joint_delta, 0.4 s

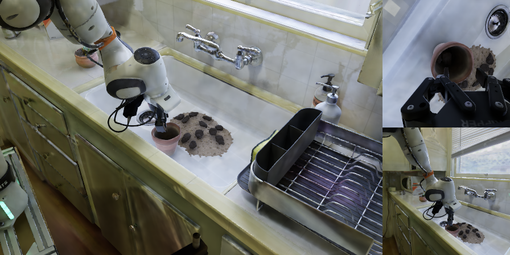R joints -28 21 29 -137 20 170 16, 557 26 140, 24 22 -95, 56 76 32, 54. Camera 91 -843 918, 43 64 -63, 83 -56 0

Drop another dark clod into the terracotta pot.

R502502497505499491500499
